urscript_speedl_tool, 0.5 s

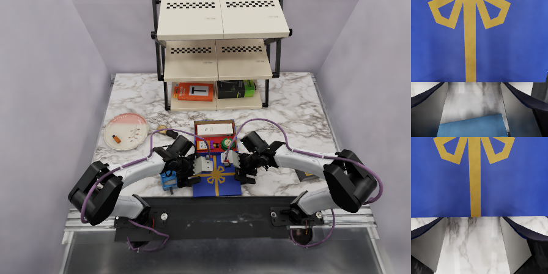R 149 911 353, -52 85 -2, -5 0 100, 69. L -63 911 342, 53 85 3, 6 0 -100, 70. Camera 929, 0 86 51, 100 0 0

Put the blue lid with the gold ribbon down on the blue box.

speedl(in_tool([-0.001, 0.000, 0.000, -0.01, 0.00, 0.00]), a=5) # right
rq_move(41) # right
speedl(in_tool([-0.002, 0.001, 0.001, 0.00, 0.00, 0.00]), a=5) # left
rq_move(42) # left
